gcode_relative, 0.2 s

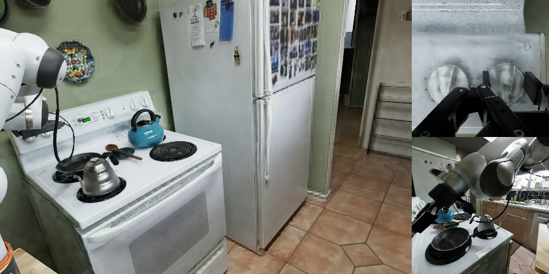R 435 670 192, 13 68 -72, -98 19 0, 46. Camera -78 -605 555, 78 51 -37, 52 -85 -8

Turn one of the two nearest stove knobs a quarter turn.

G91 G1 X0.0 Y0.0 Z0.0 A0.0 B0.0 C0.0 S45.7
